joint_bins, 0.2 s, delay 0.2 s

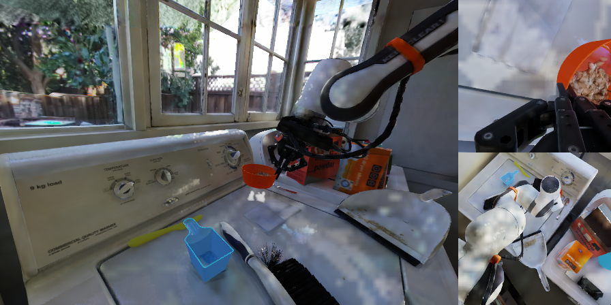R joints 17 30 1 -104 7 151 68, 687 229 125, 24 16 -96, 80 53 29, 3. Camera 339 680 339, 78 -57 -27, -58 -81 7

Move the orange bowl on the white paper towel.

143 119 120 111 123 137 153 0
